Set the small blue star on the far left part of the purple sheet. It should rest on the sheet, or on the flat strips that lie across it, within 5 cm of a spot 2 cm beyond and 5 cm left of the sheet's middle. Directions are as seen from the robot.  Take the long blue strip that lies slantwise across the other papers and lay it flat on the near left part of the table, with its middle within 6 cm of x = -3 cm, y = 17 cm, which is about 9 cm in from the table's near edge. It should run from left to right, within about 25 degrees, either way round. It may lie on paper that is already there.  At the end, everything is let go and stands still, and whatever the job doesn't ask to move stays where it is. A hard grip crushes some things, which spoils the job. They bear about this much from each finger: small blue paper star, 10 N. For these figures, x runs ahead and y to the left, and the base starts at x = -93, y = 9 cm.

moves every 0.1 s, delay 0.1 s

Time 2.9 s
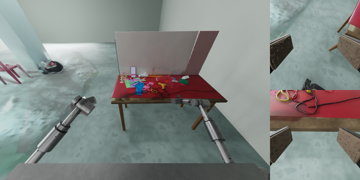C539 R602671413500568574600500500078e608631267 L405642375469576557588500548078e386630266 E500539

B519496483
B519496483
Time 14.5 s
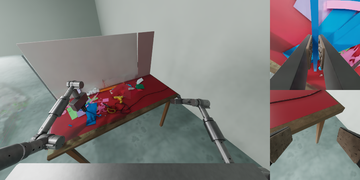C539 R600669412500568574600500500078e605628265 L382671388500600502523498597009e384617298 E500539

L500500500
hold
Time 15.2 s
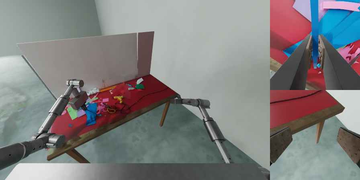C539 R600669412500568574600500500078e605628265 L382671388500600502523498597009e384617298 E500539

L491512475500491500500e495513476
L483520453500483500500e491521454
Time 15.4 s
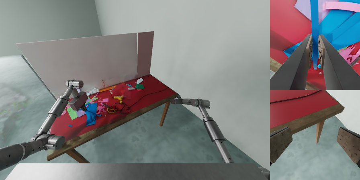C539 R600669411501568574600500500078e605628265 L380674381500600502513498599009e383620291 E500539

L478523434499477500500e489525437
L476523419499473500500e489523424
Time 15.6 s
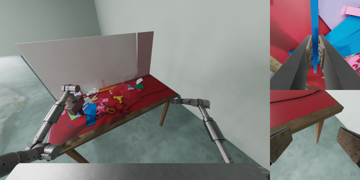C539 R600669412500568574600500500078e605628265 L375677371500600502499498600009e381624281 E500539

L478517416499473500500e491517419
L481509420499475500500e494509425
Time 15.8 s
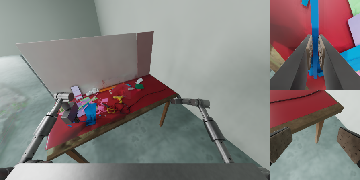C539 R599669412500568574600500500078e605628265 L370681354500600502478498598009e379628265 E500539

L486503435499479500500e497503439
L492501459499488500500e499500462
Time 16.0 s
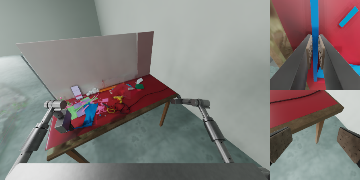C539 R599669412500568574600500500078e605628266 L367682339500600501462499593009e378629253 E500539

L496501483499496500500e500500485
L499500497
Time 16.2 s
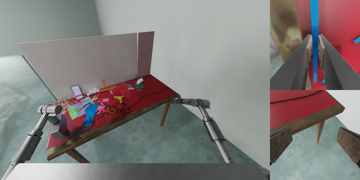C539 R599669412500568574600500500078e605628265 L366682334500600500459500591009e378629248 E500539

hold
hold
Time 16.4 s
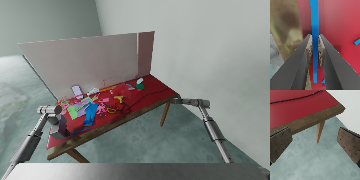C539 R600669412500568574600500500078e605628265 L366682335500600500459500591009e378629248 E500539

hold
L500506500
L500512500
L500514499
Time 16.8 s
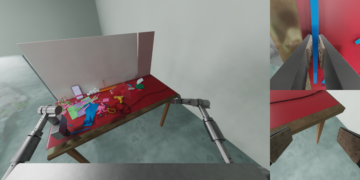C539 R600669412500568574600500500078e605628265 L367684336500600501459499591009e378629247 E500539

L500514499
L500509500
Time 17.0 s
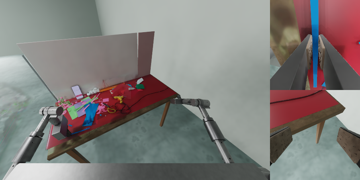C539 R600669412500568574600500500078e605628265 L367687336500600501459499591009e378629247 E500539

L500505500
L500505500
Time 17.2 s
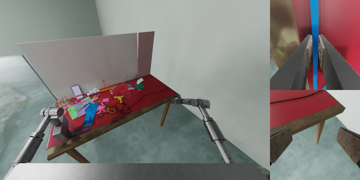C539 R600669412500568574600500500078e605628265 L367688336500600501459499591009e378629247 E500539

L500503500500500500525
L500501500500500500525
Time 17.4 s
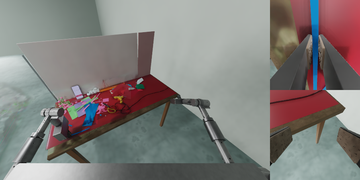C539 R600669412500568574600500500078e605628265 L367688336500600501459499591023e378629247 E500539

L500500500500500500510
hold
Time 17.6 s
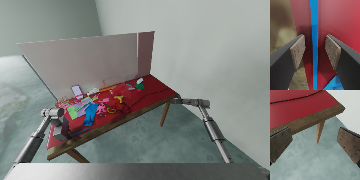C539 R600669412500568574600500500078e605628265 L367688336500600501459499591034e379629247 E500539

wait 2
L500490500
L500480500
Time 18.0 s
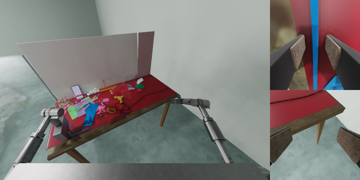C539 R600669412500568574600500500078e605628265 L367687335500600500459500591034e378629247 E500539

L500471501
L500465501
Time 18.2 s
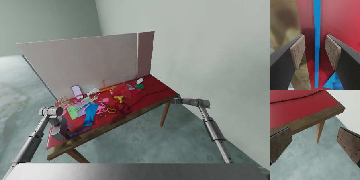C539 R600669412500568574600500500078e605628265 L367682334500600500459500591034e378629248 E500539

L500479500
L500494501
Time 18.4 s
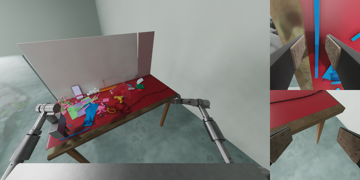C539 R600669412500568574600500500078e605628265 L367676335500600501460499591034e377629249 E500539

hold
hold
